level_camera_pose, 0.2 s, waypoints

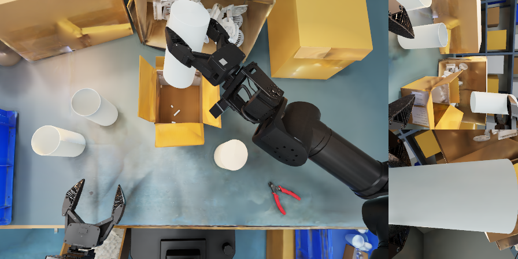R -12 463 318, -69 1 73, -67 -39 -63, 83. L -219 652 -31, 16 22 96, 99 -2 -16, 92. Camera 871, 4 99 16, 100 -5 0
R497616329431501573433461437083 L445663242516522596599498484092

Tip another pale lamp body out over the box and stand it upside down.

R494615326431500573430472434073
